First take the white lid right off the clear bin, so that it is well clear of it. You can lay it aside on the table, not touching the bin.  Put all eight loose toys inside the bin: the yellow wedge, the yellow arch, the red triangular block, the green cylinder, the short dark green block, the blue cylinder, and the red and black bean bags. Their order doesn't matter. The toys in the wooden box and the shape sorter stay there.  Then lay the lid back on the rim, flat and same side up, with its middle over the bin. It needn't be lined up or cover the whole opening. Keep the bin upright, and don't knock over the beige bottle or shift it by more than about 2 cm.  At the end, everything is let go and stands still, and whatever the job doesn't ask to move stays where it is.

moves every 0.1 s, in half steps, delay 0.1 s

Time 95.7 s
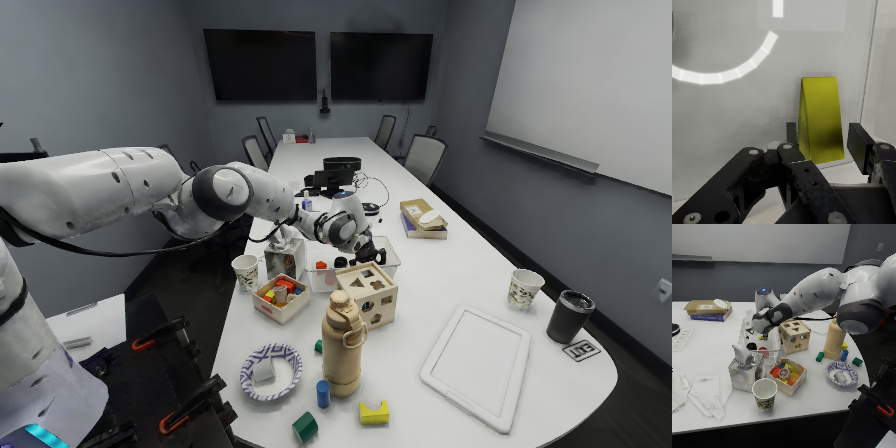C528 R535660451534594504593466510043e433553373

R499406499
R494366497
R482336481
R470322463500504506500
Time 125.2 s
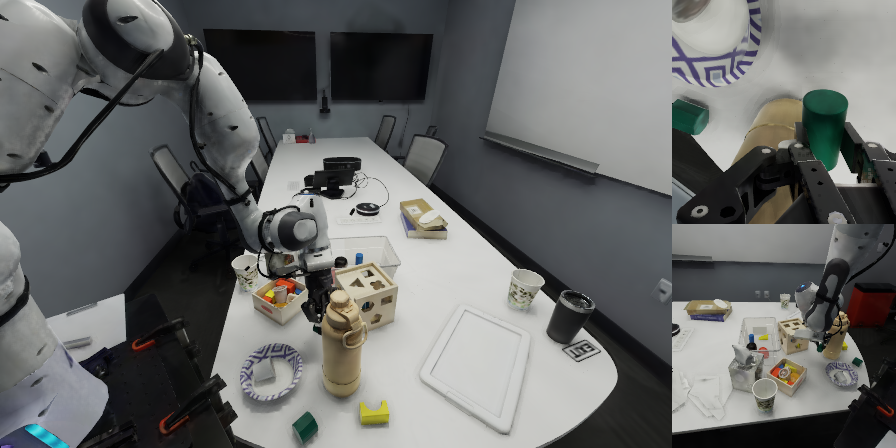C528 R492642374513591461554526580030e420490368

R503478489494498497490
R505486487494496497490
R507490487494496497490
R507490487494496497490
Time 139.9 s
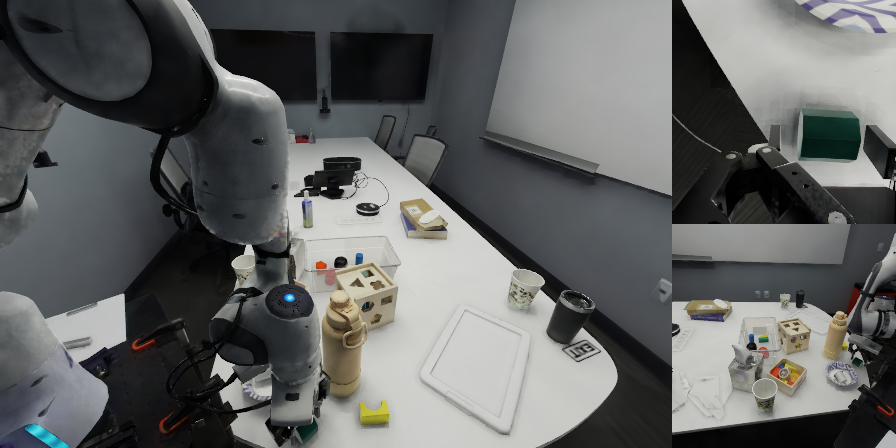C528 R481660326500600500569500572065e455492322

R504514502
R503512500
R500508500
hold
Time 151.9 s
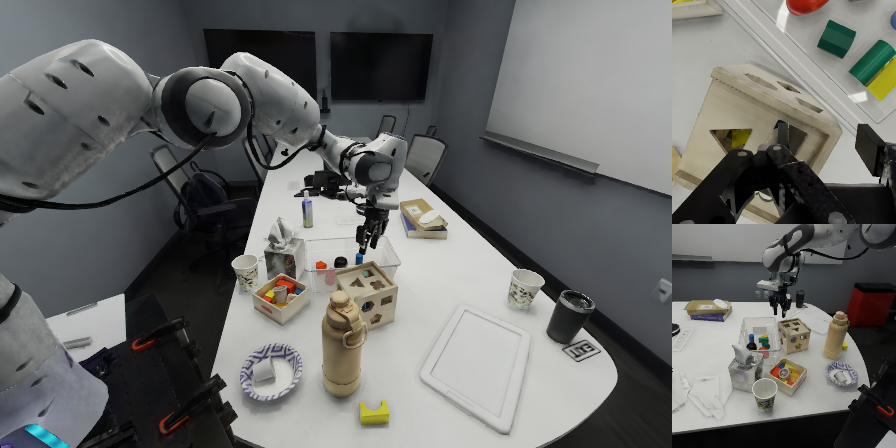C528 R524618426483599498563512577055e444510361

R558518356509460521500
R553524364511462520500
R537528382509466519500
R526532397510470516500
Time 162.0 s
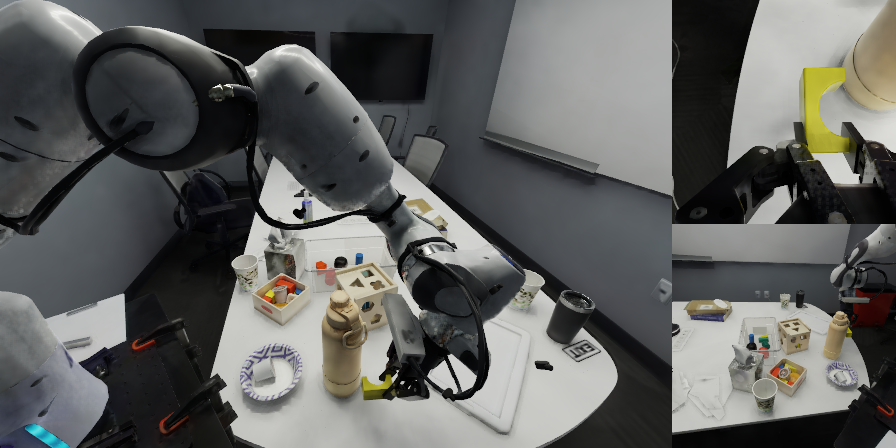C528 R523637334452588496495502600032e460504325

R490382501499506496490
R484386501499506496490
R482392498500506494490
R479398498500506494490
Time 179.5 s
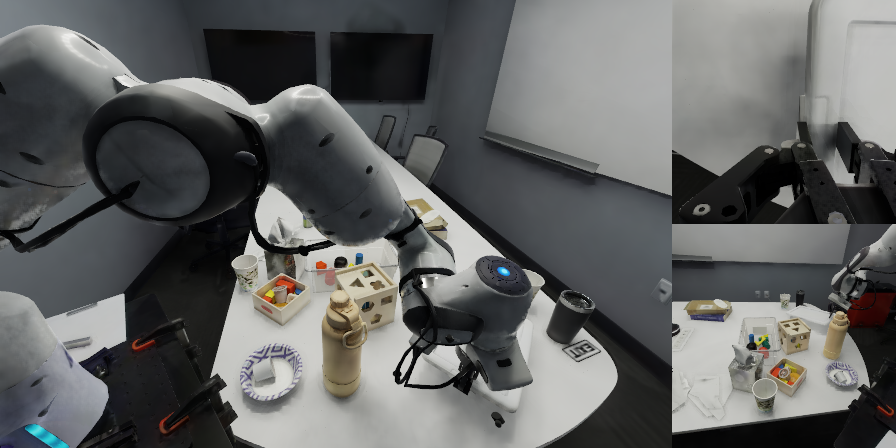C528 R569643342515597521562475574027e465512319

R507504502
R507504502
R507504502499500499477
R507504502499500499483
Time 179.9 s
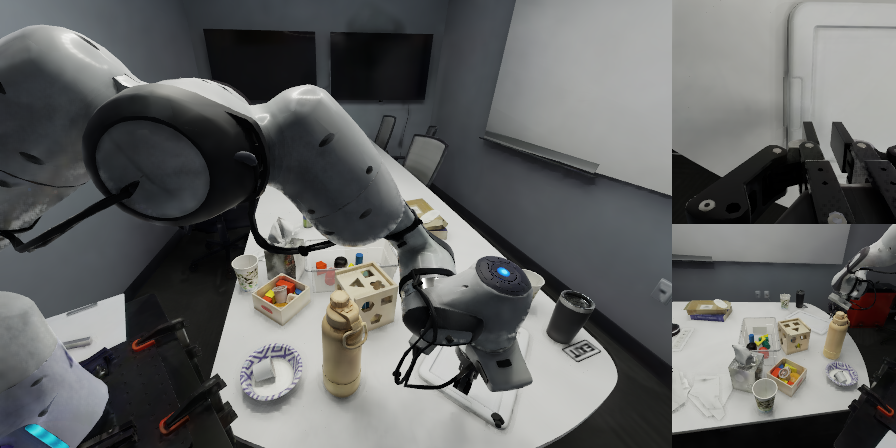C528 R569643342515597520562475574015e465512319

R507504502499500499488
R500500500500500500494
hold
hold
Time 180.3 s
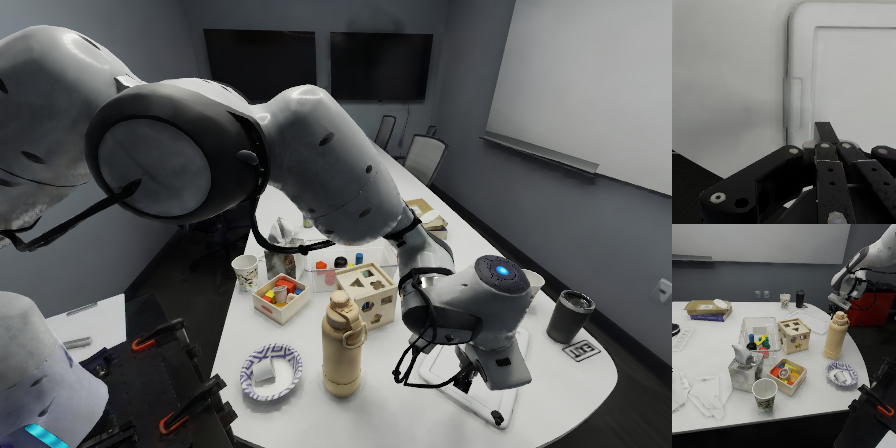C528 R569643342515597520562475574000e465512319

hold
R503520503500500500540
R504540507500500500540
R507566510499500499540
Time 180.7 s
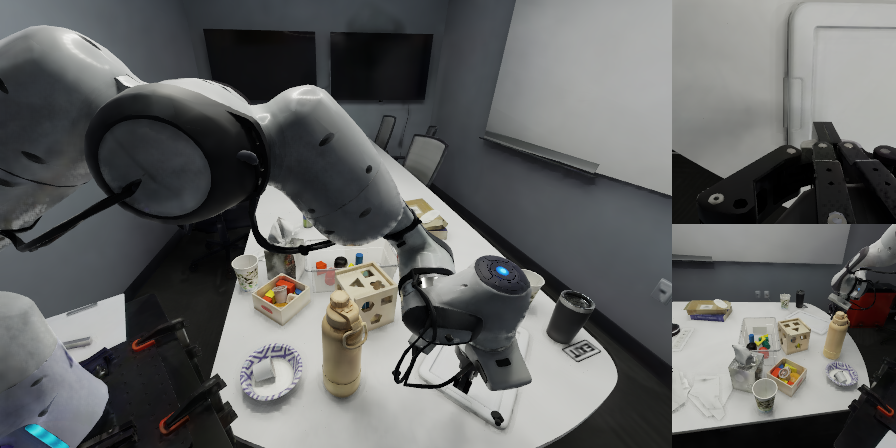C528 R569644342515597520562475574007e465513319

R511586512499500499536
R514588512499500496526
R517584509499500496517
R518564505499500496508
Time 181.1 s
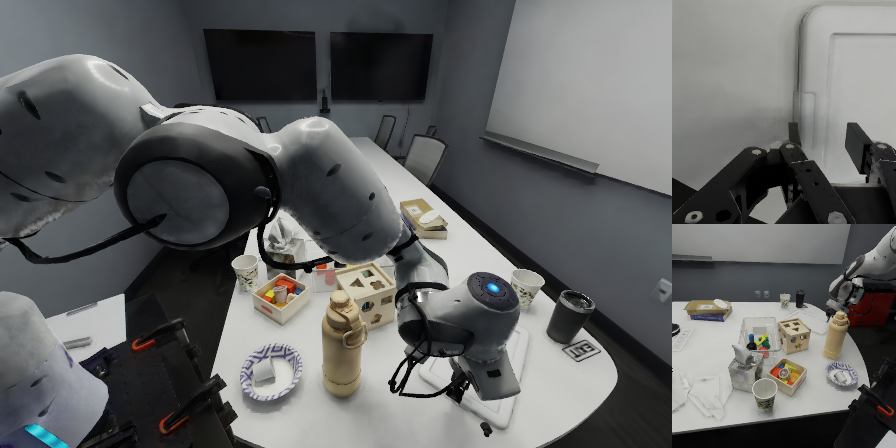C528 R567655343514597519563476574048e466521320

R520546503
R520530500
R518524502
R514520500
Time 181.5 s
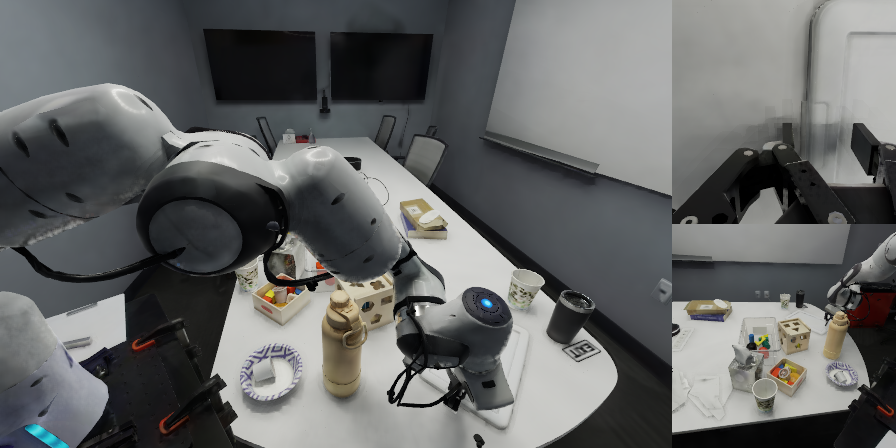C528 R568661344514597519563476574048e467527321

R511520500
R511518500
R508514500
R508510500
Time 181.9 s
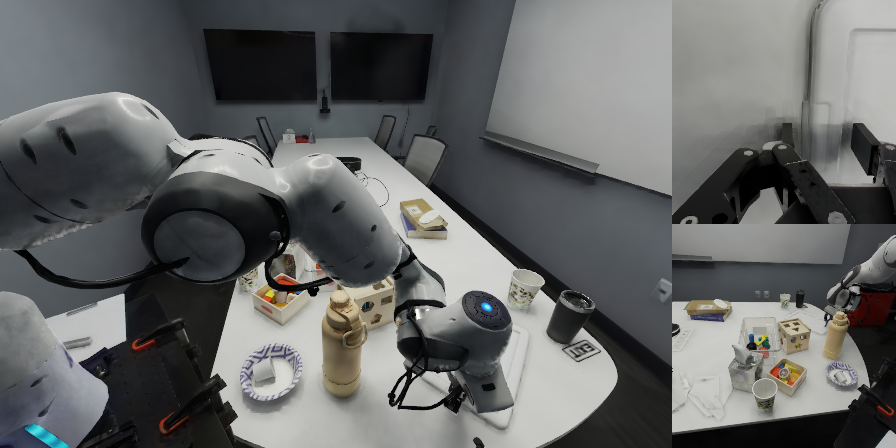C528 R569662344514597519563476574048e467529321

R508508500
R508508500
R508508500
R506508500
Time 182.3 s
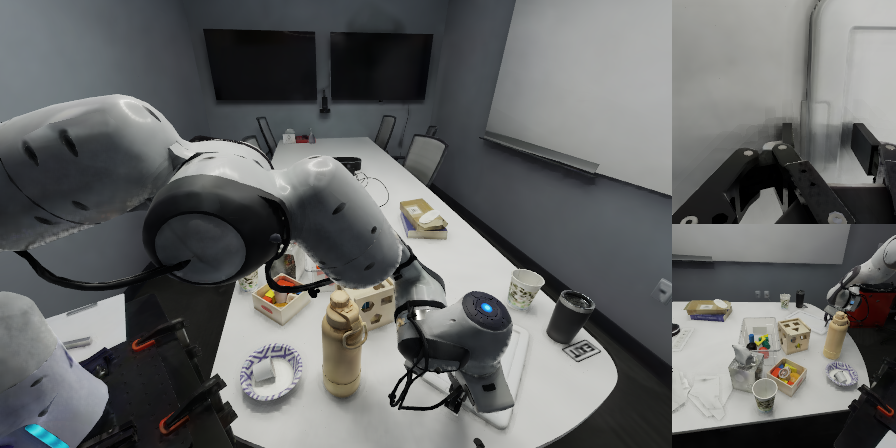C528 R569663344515597519562476574048e467529321

R503508500
R501508499
R499508499
R497508497
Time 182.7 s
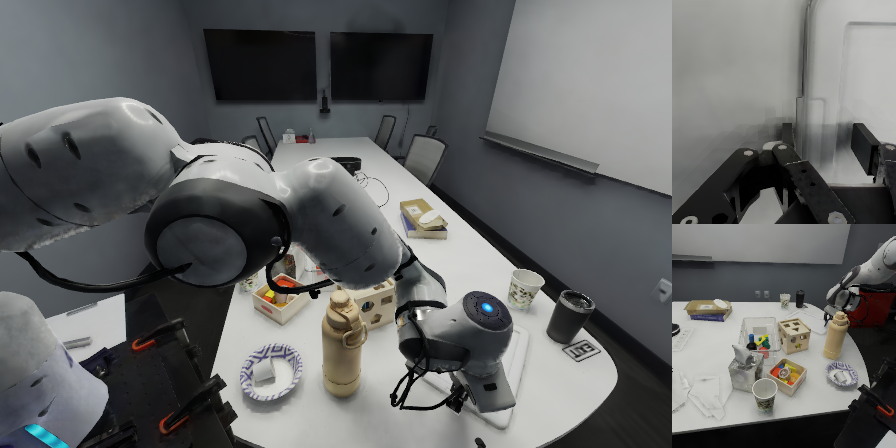C528 R570662344516597519562475574048e467530321

R496508498
R496508498
R496508498
R496506498
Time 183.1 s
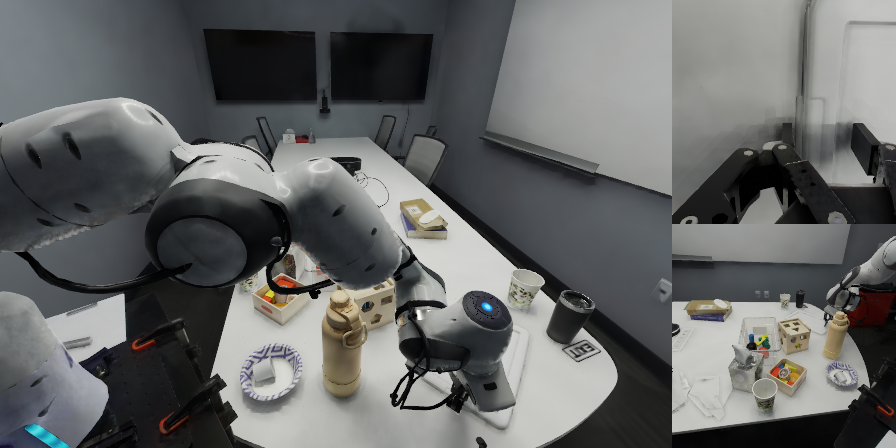C528 R570663344516597519562475574048e467530321

R496506498500500500460
R496506498500500500460
R496506498500500500460
R494504497501500501465
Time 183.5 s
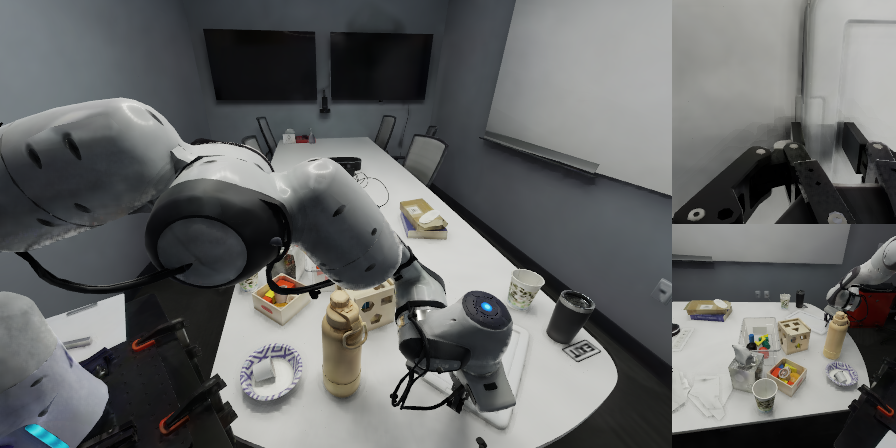C528 R571663344516597519562475574032e467530321

R493490498501500501472
R493476498501500501472
R493446498501500501472
R493416498
R493396498
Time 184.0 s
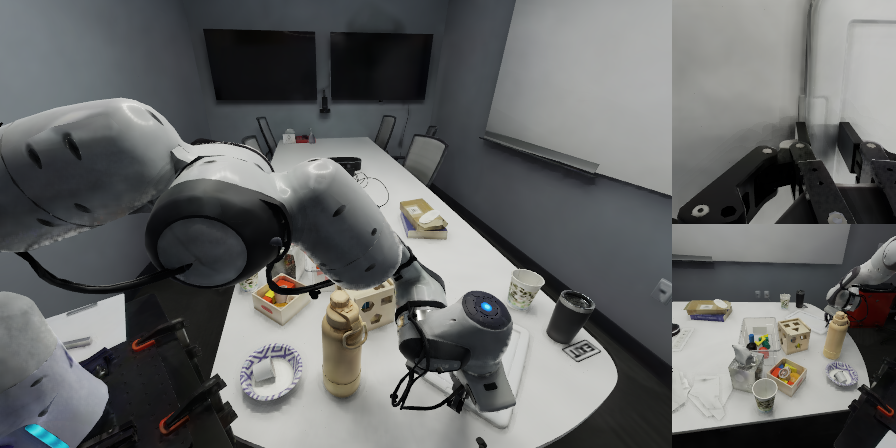C528 R571662344516597519562475574028e467529321

R490380498
R486390497
R477408497
R473432495498500507490
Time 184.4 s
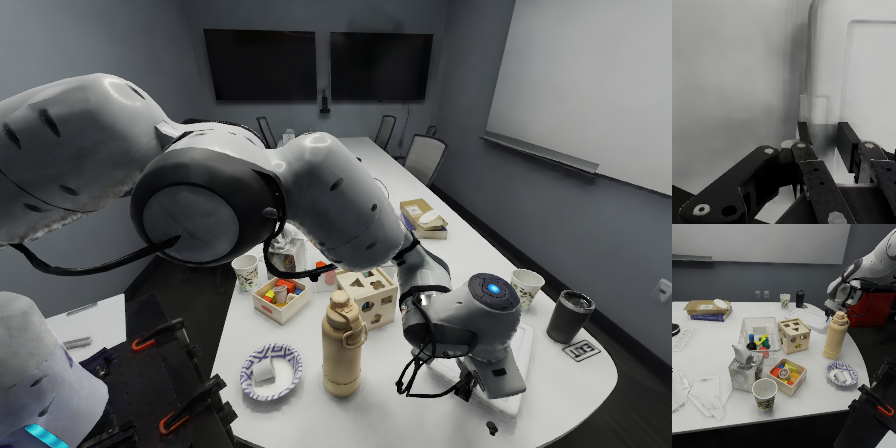C528 R573652345518596519562473574026e467523321

R472450494498500507490
R472458494498498507490
R475462494500498506490
R479460495500498506490
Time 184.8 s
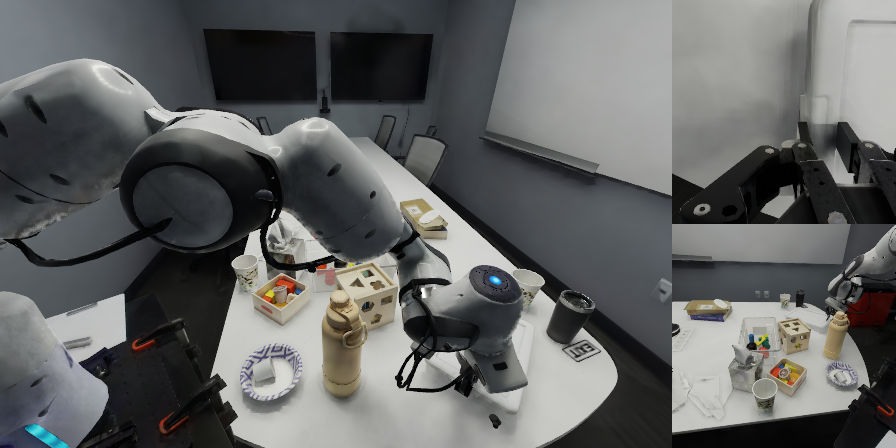C528 R572650344518597519562474574026e466520321

R482458495
R485458495
R489464497
R494474500
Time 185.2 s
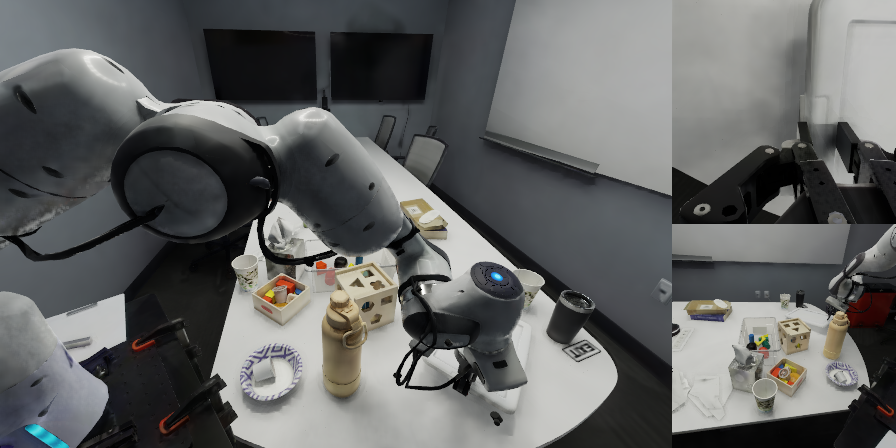C528 R570647344516597519562475574026e466517320

R497486500
hold
R503504500
R504506502
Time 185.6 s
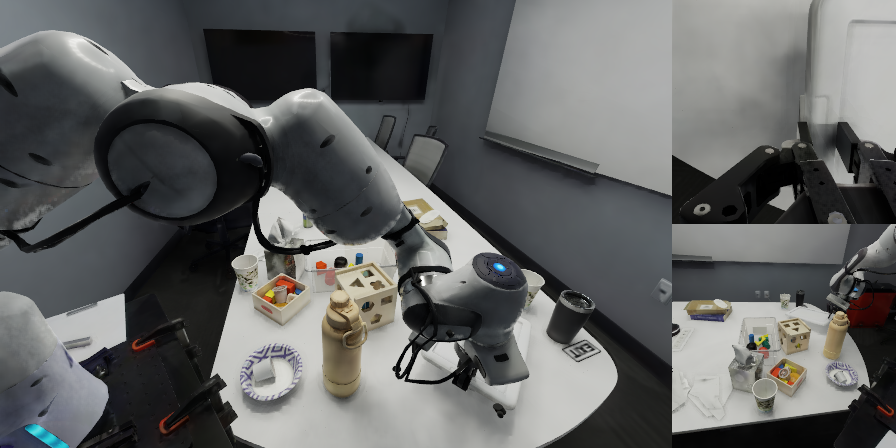C528 R569644344515597519562476575026e465513320

R507506502
R510504502
R510504502
R510504502
R510504502
R510504502
R510504502
R508488503504500496490
R506474506509500492490
R503460506513500490490
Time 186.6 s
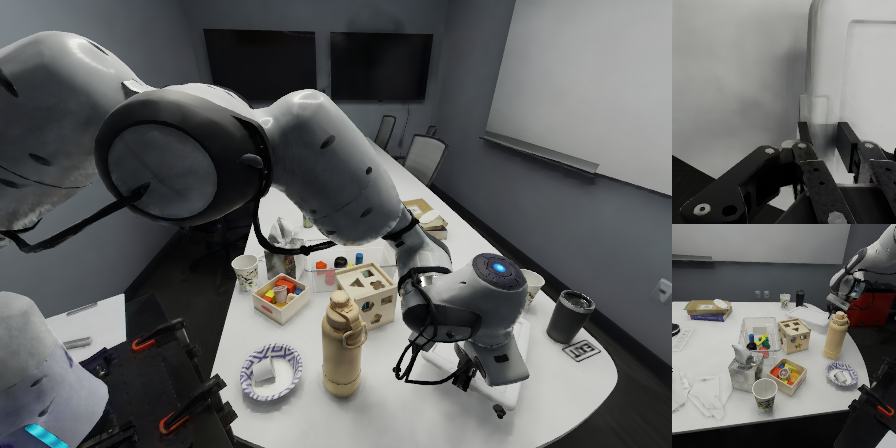C528 R570644343515597519562475575026e465513320

R496450510516500490490
R487450507513500493490
R479452507510500496490
R474464508507500499490
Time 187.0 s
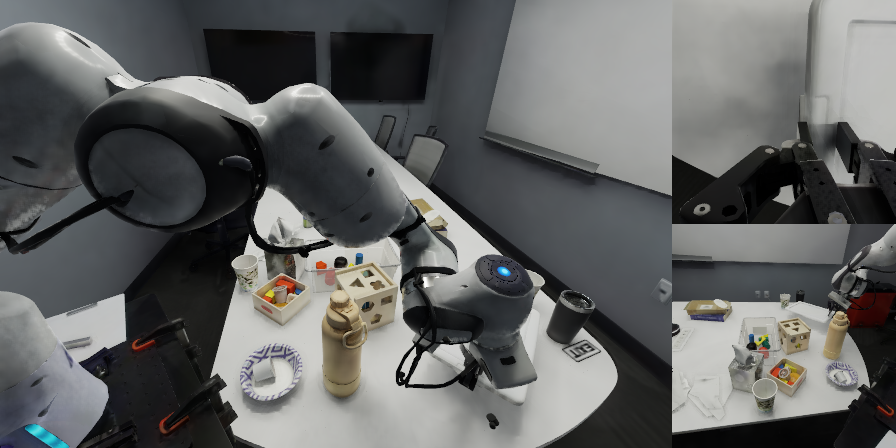C528 R573640344520595524560468573026e465512317

R473474509
R474482508
R476486507
R477486505
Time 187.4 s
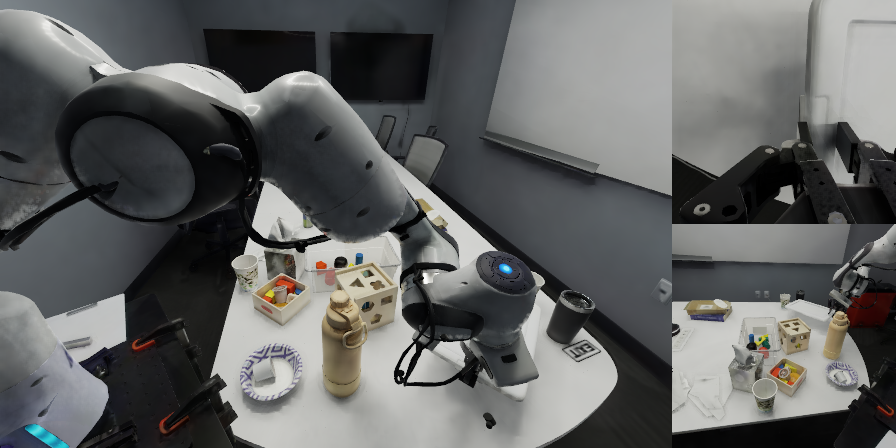C528 R572638344521594526560467573026e464509315

R479488504
R482492501
R486498500
R493502498
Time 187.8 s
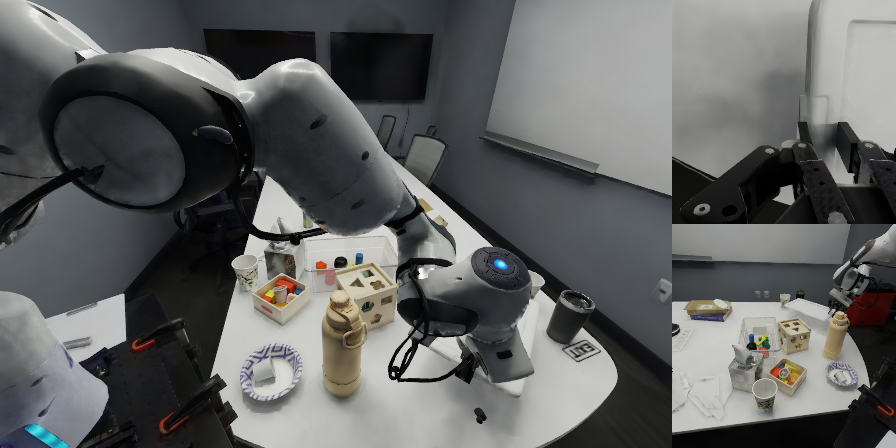C528 R570635345521594527560466572026e463507315

R499504499
R503504500
R504504502
R506502500
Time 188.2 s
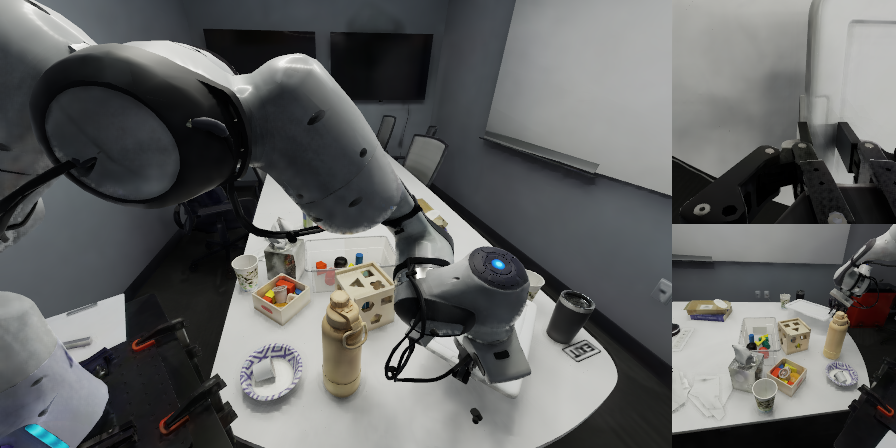C528 R569636345520594527560466572026e463506315

R506502500
R506502500
R504502502500500500479
R504504502500500500484
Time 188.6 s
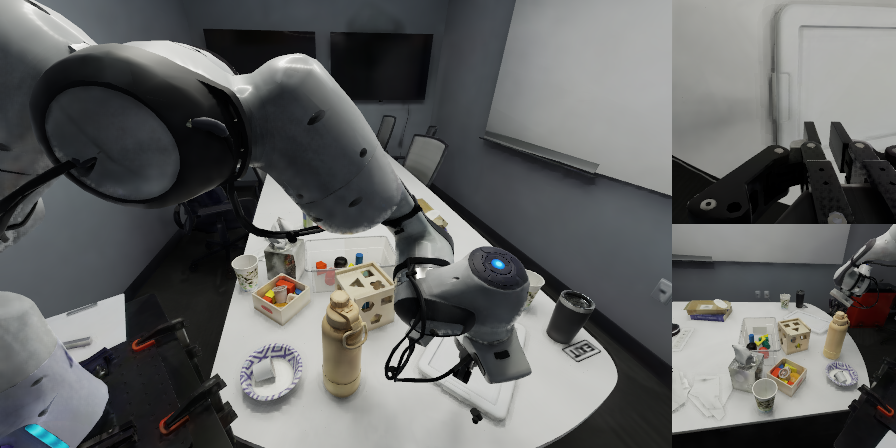C528 R569635345521594527560466572013e463506315

R504504502500500500490
R500500500500500500495
hold
hold
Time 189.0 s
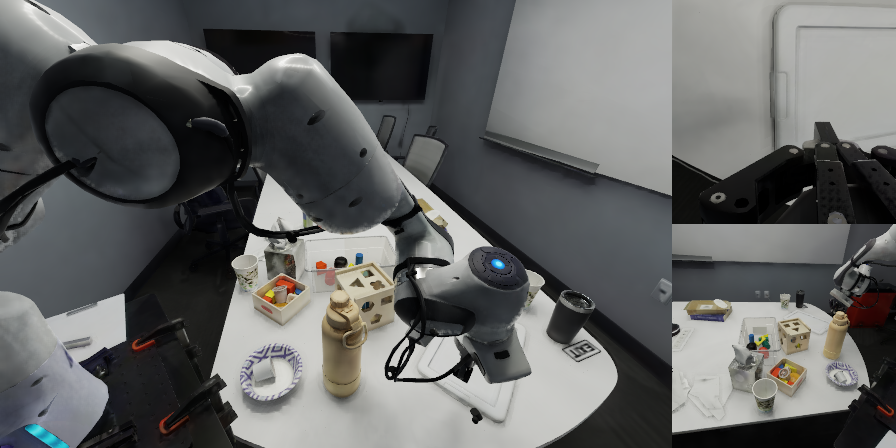C528 R569635345521594527560466572000e463506315

hold
R503520503497500503540
R503542506493500504540
R505568509488500508540
R510590513483500511535
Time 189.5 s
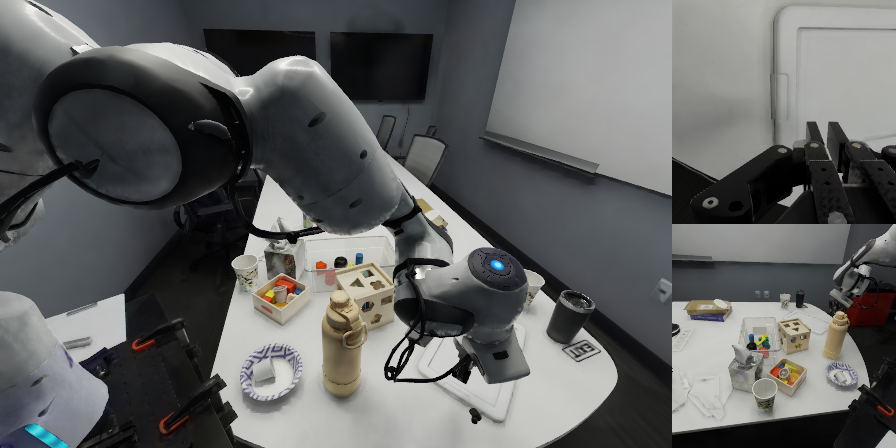C528 R569637345520594527560467573017e463507316

R514602512481500512526
R517606512481502512516
R518598505484502510507
R518590499487502507500
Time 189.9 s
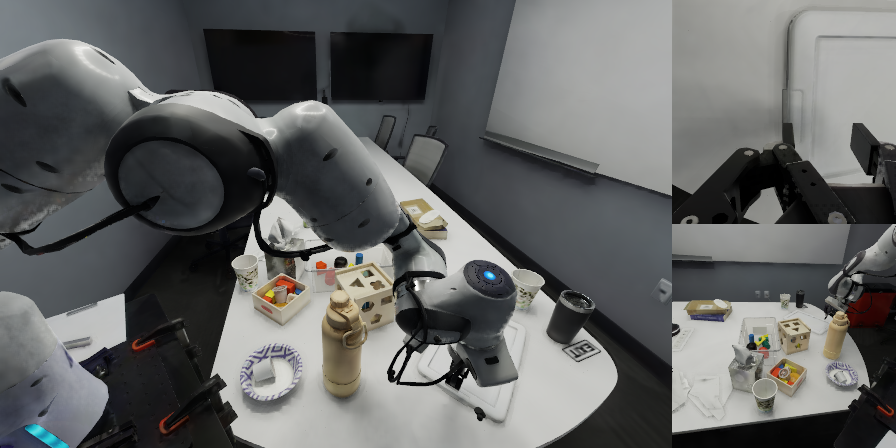C528 R568649348515596521561474575048e465517321

R517570495490502504500
R514554492491502503500
R513540493491502503500
R511530495493502501500
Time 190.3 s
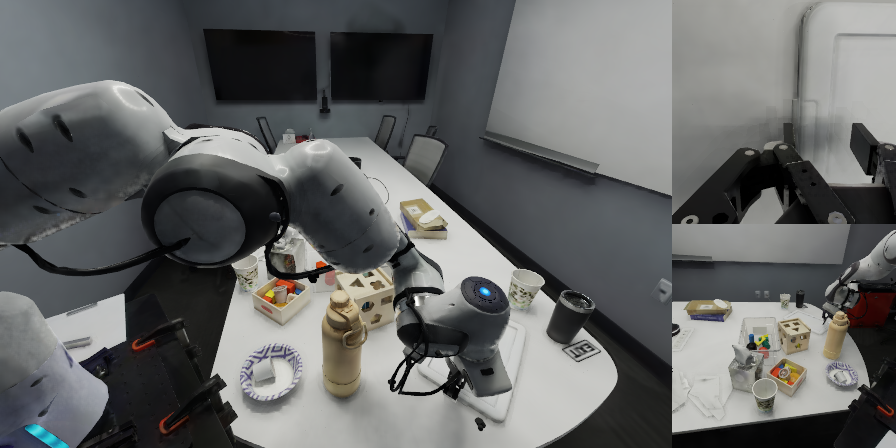C528 R569659348514597520562476575047e467526322

R509526495494500503500
R506526494493500504500
R506522494493500504500
R503518494493500504500
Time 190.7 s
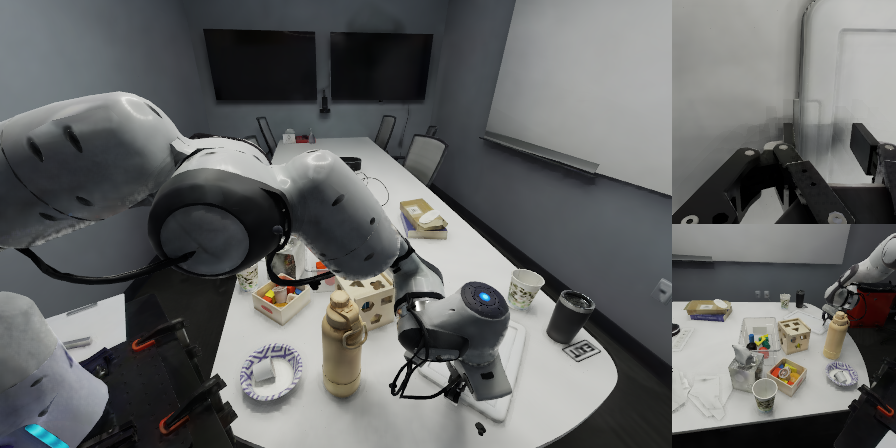C528 R570661348514597520562476575047e467529322

R503514494493502504500
R502512493493502504500
R502512493493502504500
R502512493493500504500
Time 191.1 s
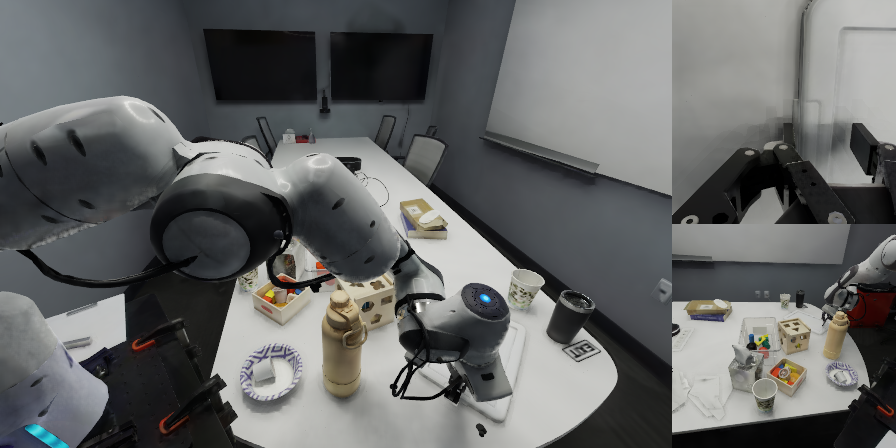C528 R570661348514597520562476575047e467530323

R502512496494500503500
R501508499
R500506500
hold
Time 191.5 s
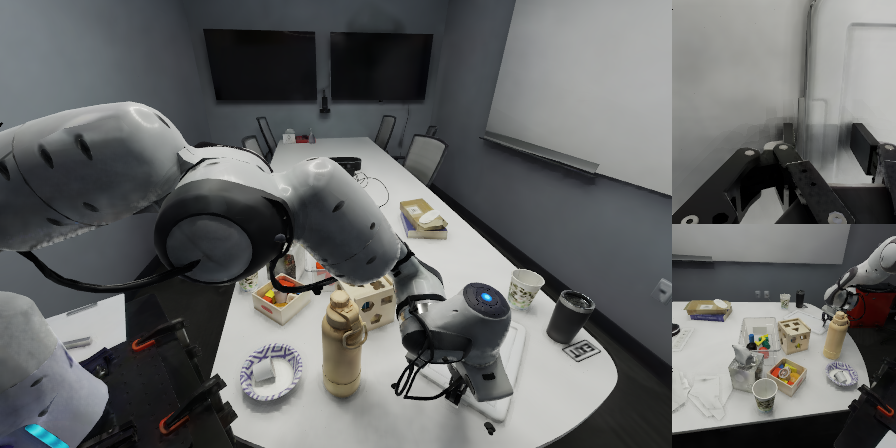C528 R570663347513598517562479576047e467531323

hold
hold
hold
R499500499500500500460
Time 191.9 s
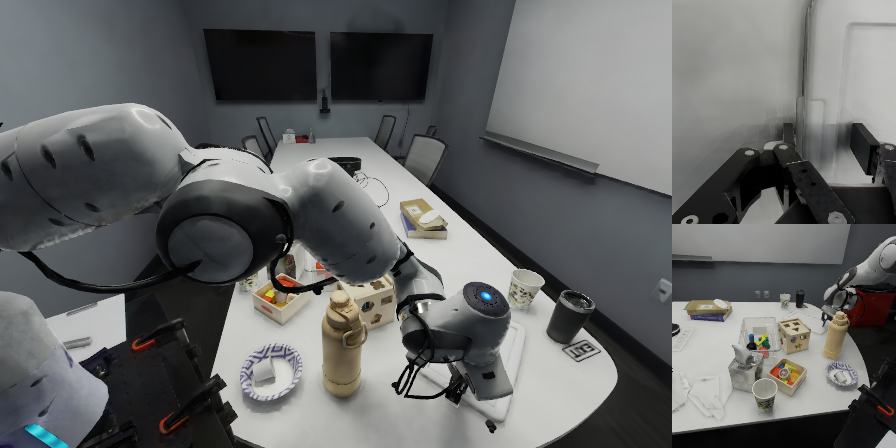C528 R570663347513598517562479576047e467532323

R499502499500500500460
R499502499500500500460
R497502500500500500466
R497502500500500500471
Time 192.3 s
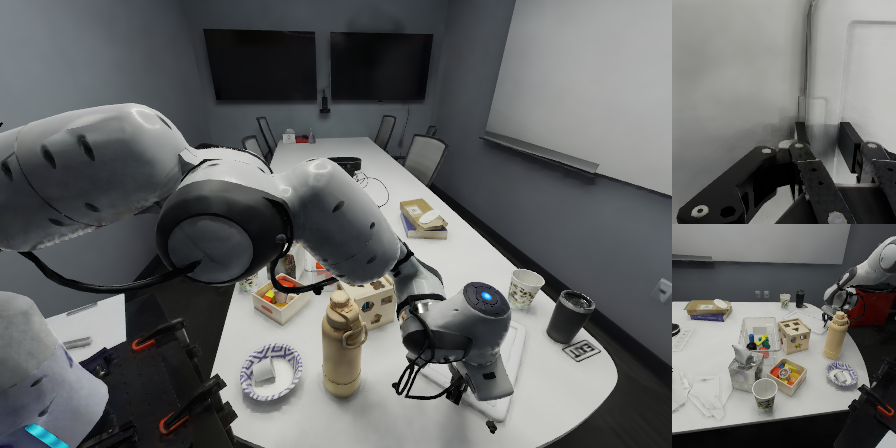C528 R571663347513598517562479576029e467532323

R497502500500500500471
R497502500500500500471
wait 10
R496498490500498500490
R495496480500496500490
R491496462500490500490
R490496443500484500490
R486496428500480500490
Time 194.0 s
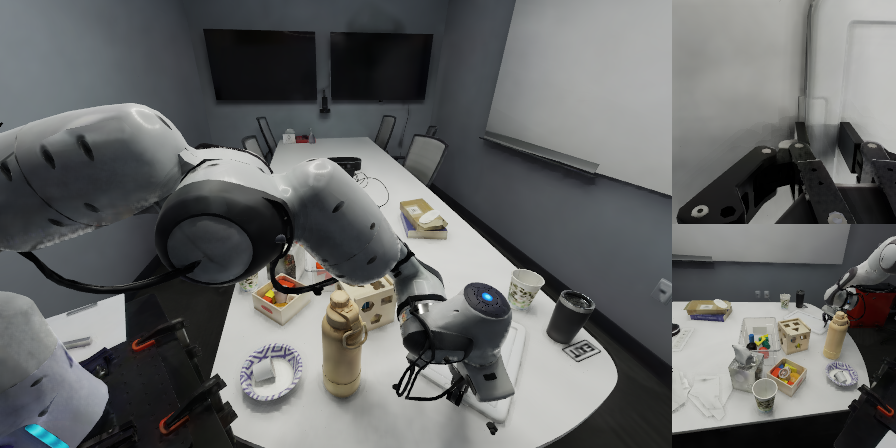C528 R571663346513598517561479576029e467532322

R482496420501478501490
R478496422500478503490
R475496424500476503490
R472496427500476503490
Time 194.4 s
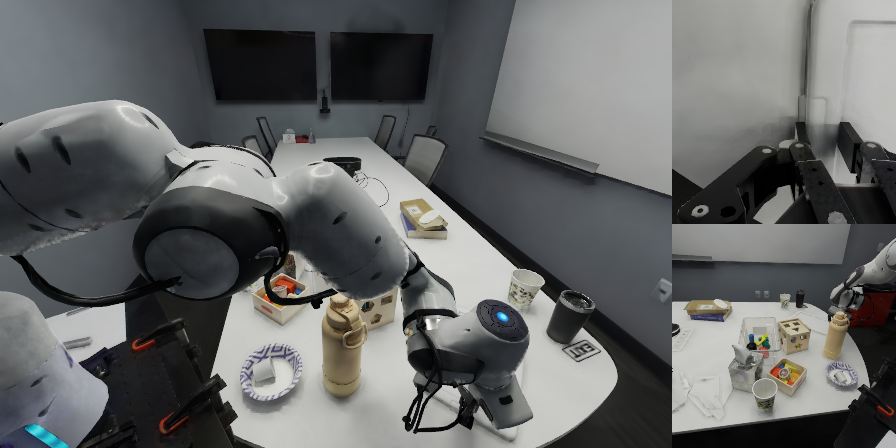C528 R571663336513598517555478581029e468530317

R472496430500476503490
R470496429501476504490
R470496429501476504490
R469496427501476504490
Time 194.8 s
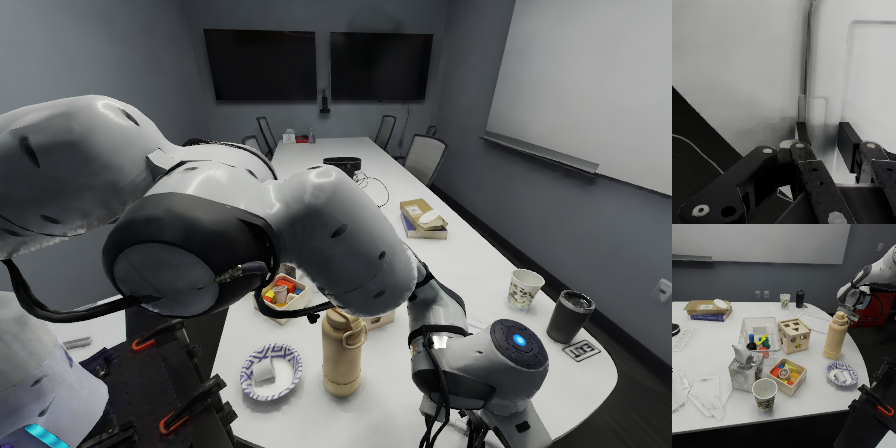C528 R570662326512598518547478586028e468529311

R470498429501476504490
R470500434501478504490
R472502441501478504490
R473502454500482503490
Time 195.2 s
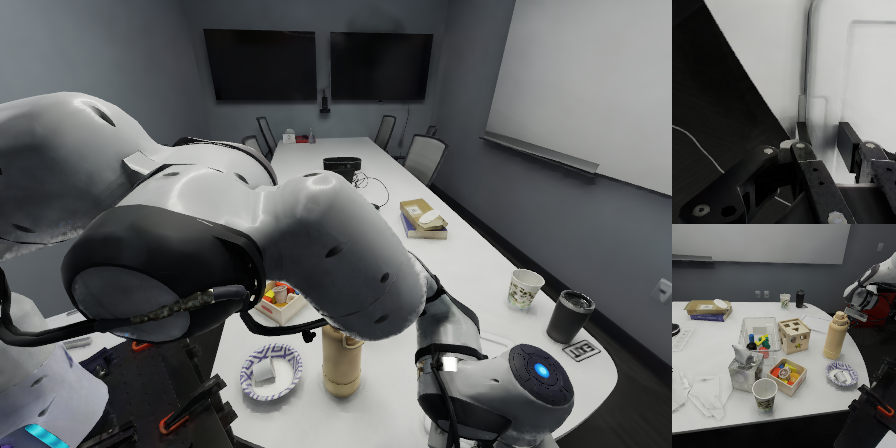C528 R568662317510598520539478589028e468528305

R475504463498484504490
R477504475498488504490
R478504483498490504490
R479504484500492506490
